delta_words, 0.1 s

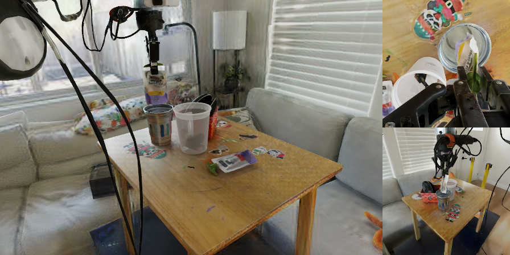R -119 140 801, 0 100 0, -24 0 97, 19. Camera 391, -1 39 92, 100 3 0

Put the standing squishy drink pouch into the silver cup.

R down 16 near 1 tipaway 0 close 19
